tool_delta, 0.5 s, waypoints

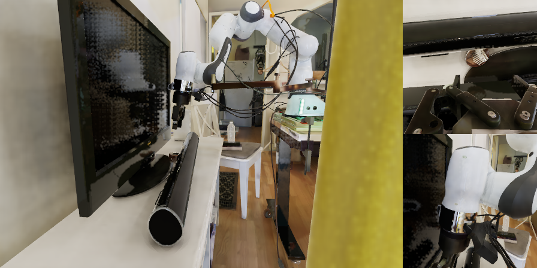R -114 178 963, -16 98 -7, -11 -9 -99, 88. Camera 319, 0 21 98, 100 0 0

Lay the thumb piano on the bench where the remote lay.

R502497628502498498501
